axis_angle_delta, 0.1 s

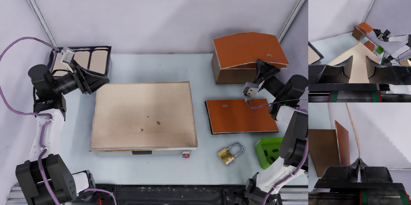R 473 -345 243, 81 58 1, -2 1 100, 3. L 333 245 309, 61 -79 -2, -72 -56 42, 42. Camera -169 34 937, 54 3 -84, 4 -100 -2

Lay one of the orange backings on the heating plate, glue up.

right position: -2.8 3.7 0.4; rotation: 0.02 0.20 0.98 8.1; gripper: 0.0
left position: 0.1 -1.6 -0.1; rotation: -0.35 0.83 -0.43 9.6; gripper: 4.1
